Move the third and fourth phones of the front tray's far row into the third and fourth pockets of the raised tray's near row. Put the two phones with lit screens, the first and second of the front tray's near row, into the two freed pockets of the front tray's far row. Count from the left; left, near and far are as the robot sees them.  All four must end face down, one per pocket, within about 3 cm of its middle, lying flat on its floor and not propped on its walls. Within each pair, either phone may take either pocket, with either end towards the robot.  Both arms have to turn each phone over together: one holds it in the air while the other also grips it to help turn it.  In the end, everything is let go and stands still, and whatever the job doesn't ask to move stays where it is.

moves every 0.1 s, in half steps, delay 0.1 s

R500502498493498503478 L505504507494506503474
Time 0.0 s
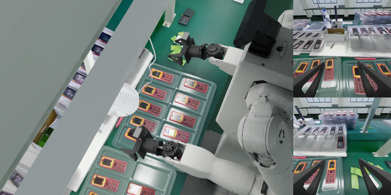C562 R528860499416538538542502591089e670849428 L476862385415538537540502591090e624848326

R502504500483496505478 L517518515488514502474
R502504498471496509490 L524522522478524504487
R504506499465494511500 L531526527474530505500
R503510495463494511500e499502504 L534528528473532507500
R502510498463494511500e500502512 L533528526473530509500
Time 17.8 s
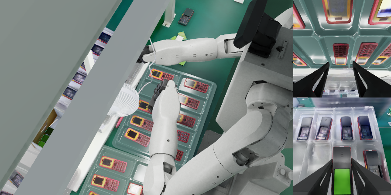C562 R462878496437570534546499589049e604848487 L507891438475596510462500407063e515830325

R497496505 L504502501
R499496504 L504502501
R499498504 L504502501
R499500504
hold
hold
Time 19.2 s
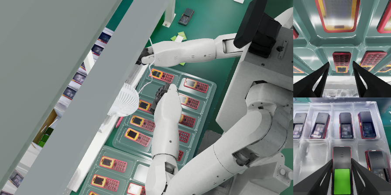C562 R461884498437569535547498588049e603848487 L509900438475596511461501408063e517832325

R496524501e497506484 L500524500
R498516498e497506482 L498520498
R499510492498500500514 L499510496498500498467
R501508494498500498511 L499506496498500500467
R504506497500500498508 L500504502502500498481
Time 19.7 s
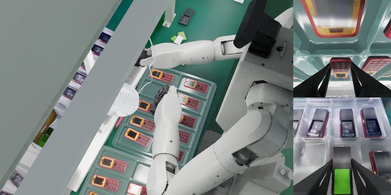C562 R459887498436569535546498589055e602848485 L509904438475596509462499408050e518834326

R504506497 L506504501502502498482
R504504497 L502500502502502500482
R504504499 L502500502502500500482
R506484497 L505482503
R507464495 L502462502
R507454495489498506500 L500462500507502495490
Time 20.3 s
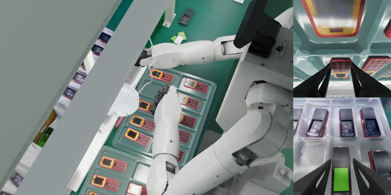C562 R460886498437569536547497588059e603848485 L510903438475596510462499408049e518833325

R507456493478498512500 L494470503515504491490
R522462490470500516509 L485474497521502490490
R538468485469500518509 L490474492522502488490
R550476476467500518505 L492474489522502488490
R554484474465500517500 L500476492522504486490
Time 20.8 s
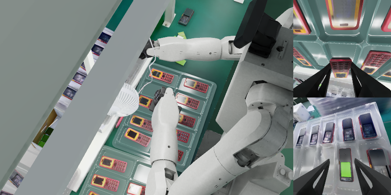C562 R463874495428566520545524586067e611850484 L510895440484595526460518410049e517830318

R557490469465498519500 L501476494522504486490
R557492469465498519500 L497474494522504488490
R560498472465500517500 L495474495522504488490
R558498473466500516500 L499474494522504486490
R557500469467500518500 L499474494522504486490
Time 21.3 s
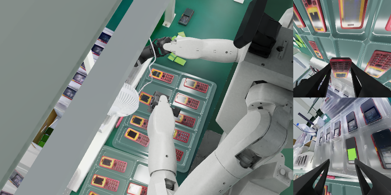C562 R476870488417555500537557573067e628853480 L511889441498588547459542419049e518826308

R559500468465500519500 L499474496522504488490
R559504468465500517500 L500476498522502488490e514492469
R557504469465500517500e568504453 L502476500522502486490e515494471
R557502467465498519500e564502449 L508478499522504486490
R556504463463500517500 L506480497522504486490
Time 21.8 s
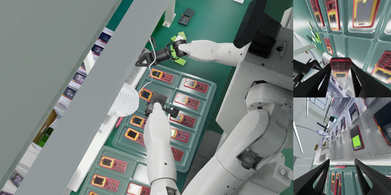C562 R489868483408537485525582552067e646854472 L512882442511575565463563432049e520824300

R556506461463500517500 L502478498522504486490
R554506463465500519500 L500476500522504486490
R555506465465500519500 L500476502522502486490
R554506472465500517500 L502478502524502485490
R553508470465500517500 L507478503524504485490
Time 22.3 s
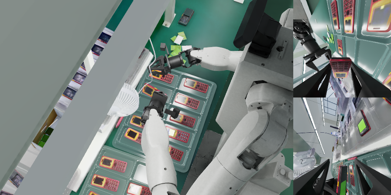C562 R502868474404513476507597523067e659853461 L515875444523557579470581450049e522822296

R553512468465500517500 L507480503522504488490
R552514464463500517500 L505480503522504488490
R548514464464500515500e528492446 L503480504520504488490
R530510476477500508500e517496460 L500488502513502492490
R520506476485500507500 L501488504511502494490
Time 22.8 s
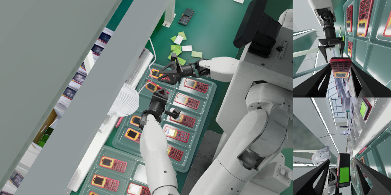C562 R514869466404491475492599493067e668851451 L518870445532538587479592468049e524823295

R516502475487500507500 L503486506513502493490
R514502477489500506500 L503486506513502493490
R514506479491500504500 L503488506511502494490
R509508484494498501500 L501492504506500497490
R500500488 L499492504504500497490
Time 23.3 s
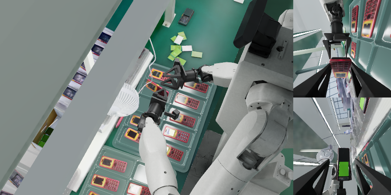C562 R517870462404484477487598485067e670850446 L518869445535528589483596476049e525824295

R494496489 L499490504506500497490
R492494487 L499488504507500497490
R491492485 L501488504507502497490
R490494488 L501490504507502497490
R491494494 L499492504
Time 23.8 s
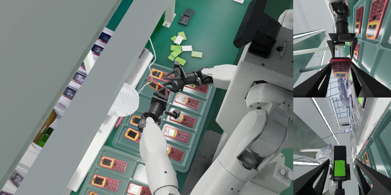C562 R516870459404484476488598483067e670850444 L520867446537522590486597482049e525825295

R493494497 L498496502
R498496500 L496496501
L496494501
L498494500
hold
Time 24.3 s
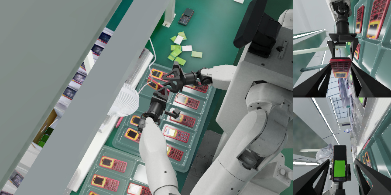C562 R516870459404484476487598483067e669851444 L519867446537521591486598483049e526825296

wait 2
R474486491
R452474483
R452470474
R469476475
R485492483
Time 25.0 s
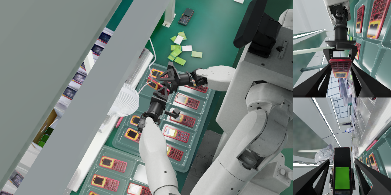C562 R508866455404483476487598483067e664853442 L519867446537521591486598483049e526825296

R491500485
R497502493500500500463
R500504498500500500463
R502502500500500500477
R502500500500500500481
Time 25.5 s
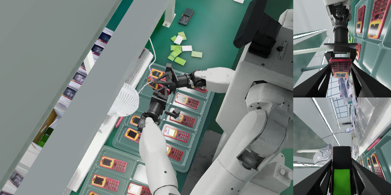C562 R507865453404484476488598483049e663853441 L519866446537520591486598483049e526826296

R502502500500500500481
R502502500500500500481
R500502500512500490490 L500500502512500490490
R500502500527500481490 L500500502525500479490
R500500500532500476490 L507500505532500474490
R505500503532500476490e514496510 L509504506530500476490
R504496501532500478490 L507504507530500476490
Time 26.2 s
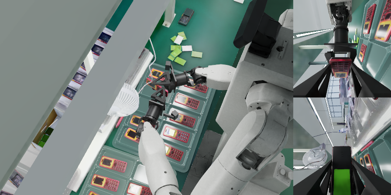C562 R506866452403501475501600500049e664853442 L518866446538499593500600501049e528829298

R504496499532500478490 L505504507530500476490
R503498504518502486490 L507506507517500485515
L507506505505500495516
R500494498 L507504503498502500513
L504502499
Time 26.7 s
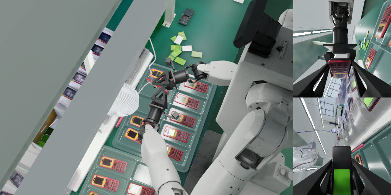C562 R506866453404518478514597518049e665852444 L519866447537479591513598518063e532835304

hold
hold
hold
R505498505 L492504489
R510496512 L484506479
R506494521507498497490 L482506471489500504500
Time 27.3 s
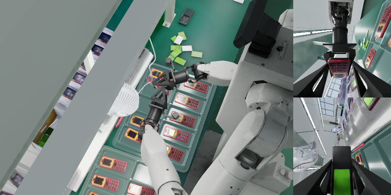C562 R506866453404517477514598517049e665852444 L519866446537479590513598518063e531834302

R497494529517498493490 L488506470478500510500
R479496530524498487490 L497504462472500513500
R459490530528498489490 L503500461468500516500
R448486528530498488490 L511504459466498516500e481442443
R449488522528496489490 L513504459466498516500e482444448
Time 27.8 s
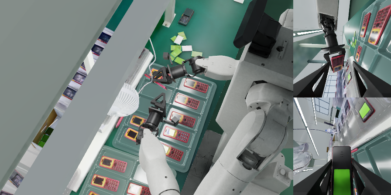C562 R503866460407530481523592532049e661854450 L519869438538505592502600494063e529825293

R449494522528496487490 L515506459465500517500
R448494524528498489490e435514522 L517506462466500515500
R448498524530500488490e434512518 L520506464466500515500
R447496520528500487490 L520506466466500515500
R446496514528498487490 L524506467466502515500
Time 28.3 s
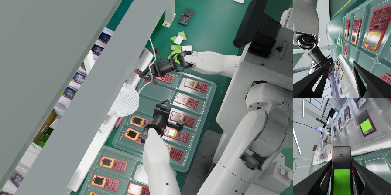C562 R492866465412546489533577555049e646857457 L522872429534540585488592462063e526814282

R444492519528498489490 L524508467466502515500
R445496521528498487490 L523506469466500516500
R447498522528498487490 L523506469466500516500
R445496521528498487490 L527508470466500515500
R444496519528500487490 L525508473466500515500
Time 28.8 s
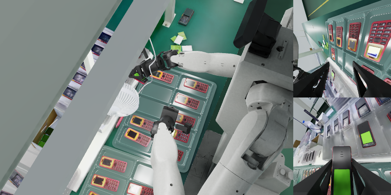C562 R480866468419558500541557572049e630857463 L528875420525571566475571434063e525810279

R444496519528500489490 L526508475468500514500
R444496517528498489490 L526508477468500514500e503522516
R446500518528498487490 L531510480468502514500e502530524
R445500523528500487490e427490502 L537514483468502512500
R444500519528500487490e428488495 L533516482468502514500
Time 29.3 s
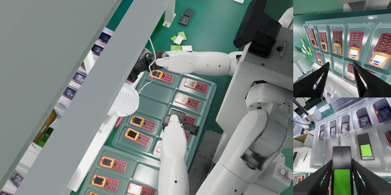C562 R467868472426566514545532583049e613856467 L532879411513591539468541415063e524812282

R446502514528500487490 L530512484468502514500
R447504510528498487490 L526514485468500514500
R448504518528500487490 L526518489470500514500
R466500516517500493490 L518510499483502509500
R474504513511500496490 L515512503491502504500
